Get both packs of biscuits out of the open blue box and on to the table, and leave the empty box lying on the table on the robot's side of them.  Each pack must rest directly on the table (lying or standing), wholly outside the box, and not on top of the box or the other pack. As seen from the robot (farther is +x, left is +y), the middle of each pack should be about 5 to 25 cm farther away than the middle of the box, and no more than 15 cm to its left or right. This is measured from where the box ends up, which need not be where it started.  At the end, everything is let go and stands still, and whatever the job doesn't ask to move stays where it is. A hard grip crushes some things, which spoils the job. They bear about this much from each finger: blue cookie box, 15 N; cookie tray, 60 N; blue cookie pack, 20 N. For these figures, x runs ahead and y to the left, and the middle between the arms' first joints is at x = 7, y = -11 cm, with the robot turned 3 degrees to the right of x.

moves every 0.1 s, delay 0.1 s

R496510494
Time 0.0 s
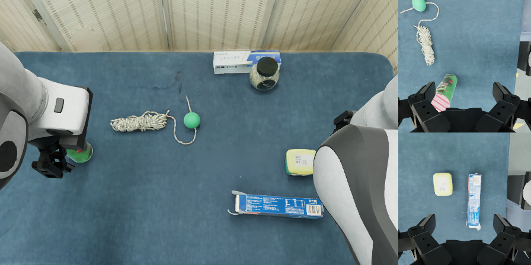C568 R564639288502600500495500400085e557556170 L439637298500600504496504400085e433556176

R493521488
R491531486
R493533488
R494531491
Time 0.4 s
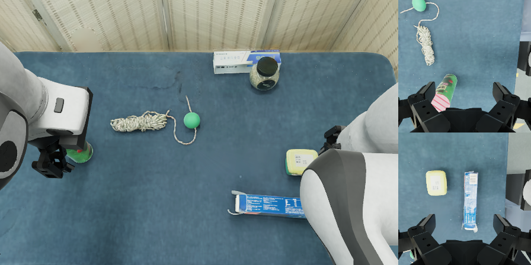C568 R562648284502600499495499400085e557557168 L439637298500600504496504400085e433556176

R495532493
R495533494501501501500
R496533496
R496533497
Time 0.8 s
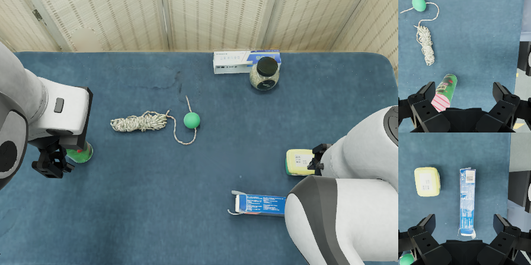C568 R560662281501600500495500400085e557556169 L439637298500600504496504400085e433556176

R496534498
R497533498
R498533498
R498529499
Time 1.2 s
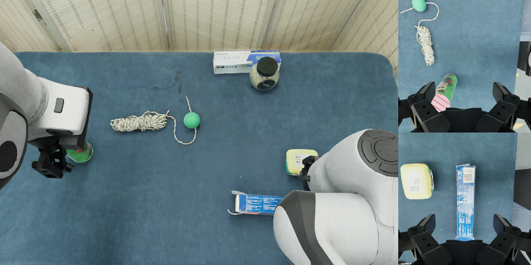C568 R559675279501600500494500400085e558553177 L439637298500600504496504400085e433556176

R498527499
R498521500
R498516501500501501500
R498513501
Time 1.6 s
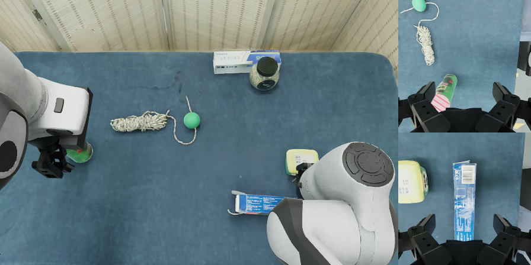C568 R559685278501600500494500400085e558550187 L439637298500600504496504400085e433556176

R499511500
R500509500
R500508500
R499508500
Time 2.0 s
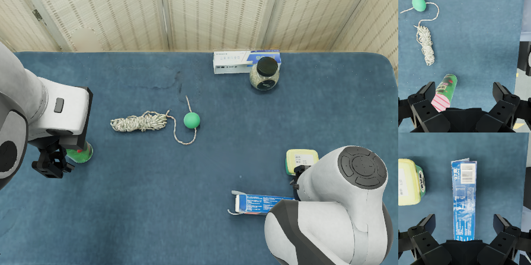C568 R558689278500600500494500400085e558548192 L439637298500600504496504400085e433556176

R499508500
R499508500
R500505501
R500502501
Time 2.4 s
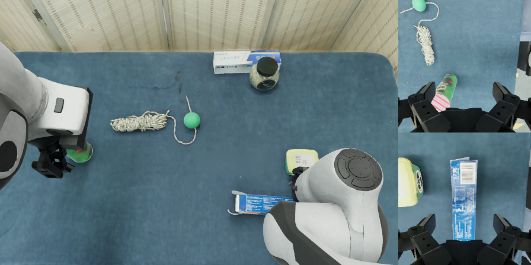C568 R558692278500600500494500400085e558548196 L439637298500600504496504400085e433556176

R500500500
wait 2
R500514500
R500529500
R500540501
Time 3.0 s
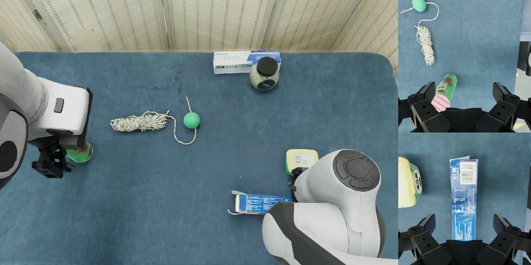C568 R558695278500600499494499400085e558548202 L439637298500600504496504400085e433556176

R500539501
R500522502
R500513502
R500509502
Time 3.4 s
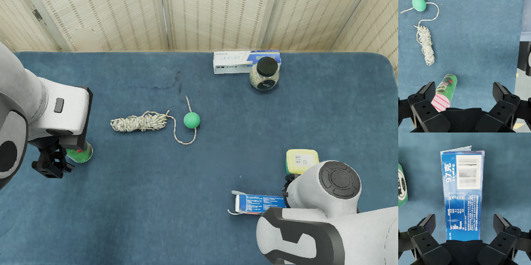C568 R558708278500600500494500400085e559549224 L439637298500600504496504400085e433556176

R500510501500500500461
R500508501500500500461
R500502501500500500464
R500500500500500500473
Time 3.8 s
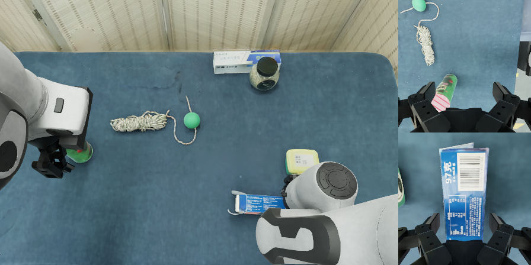C568 R558711278500600500494500400068e559551229 L439637298500600504496504400085e433556176

R500500500500500500482
R500500500500500500491
R497492501500501498500
R495484502500501496500
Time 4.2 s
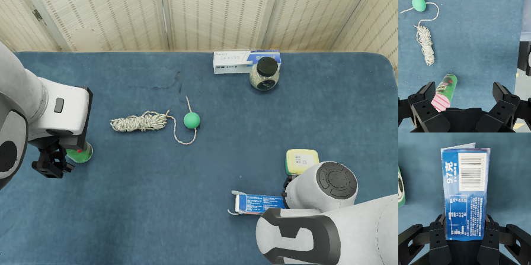C568 R558711278500600500493500400046e559550228 L439637298500600504496504400085e433556176

R483482508500505494500
R474486512499509493500
R471493513499508493500
R473492514498508493500
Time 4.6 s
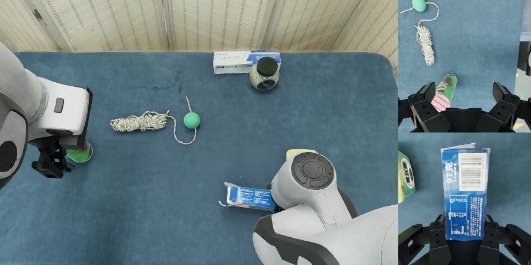C568 R551705282508600499485500401046e557549221 L439637298500600504496504400085e433556176

R474492514498509493500
R472492514498508494500
R471492515499508494500
R475493513498508494500
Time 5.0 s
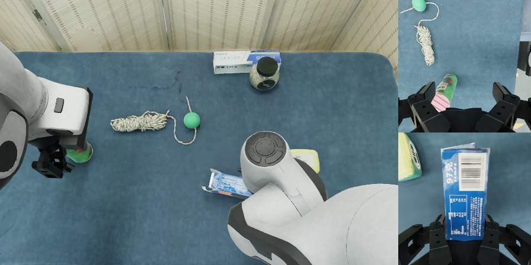C568 R539701287517598495473500404046e554549223 L439637298500600504496504400085e433556176

R476493513498507495500
R482495510498505496500
R488497507499504497500
R489498506499504498500
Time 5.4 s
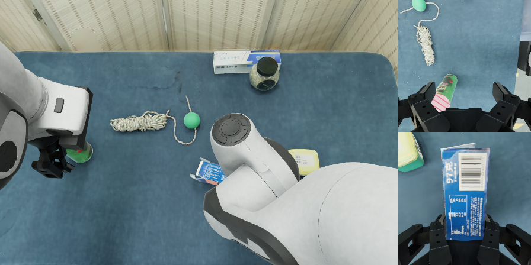C568 R531699291523597491464500407046e551551227 L439637298500600504496504400085e433556176

R488497507499503498500
R491497505499502498500
R493498504499502498500
R493498503
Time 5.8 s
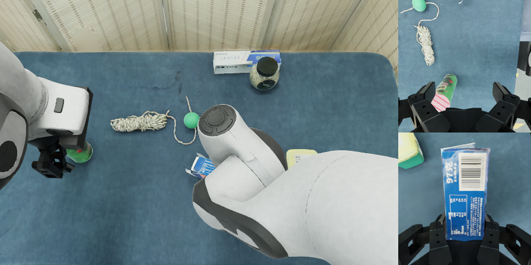C568 R527698294525596489461500408046e550551229 L439637298500600504496504400085e433556176

R493499503499502499500
R493498504500502499500
R493499503499502498500
R496499502
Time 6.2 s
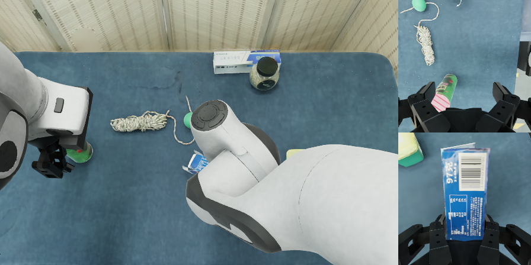C568 R525697295526596488458500409046e549552231 L439637298500600504496504400085e433556176

hold
hold
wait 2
R497494502498500494500
R493488503495500488500
